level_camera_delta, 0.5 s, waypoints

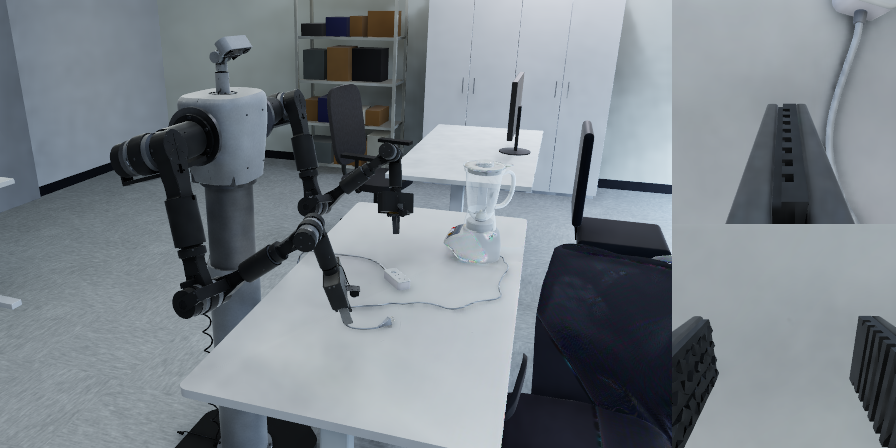R 30 784 1437, 31 95 9, 1 9 -100, 47. L 221 779 2061, 0 91 -42, -84 -23 -50, 0. Camera 903, 0 34 94, 100 0 0

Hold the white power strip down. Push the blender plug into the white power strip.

R556520572501469475499 L491512435466553486500
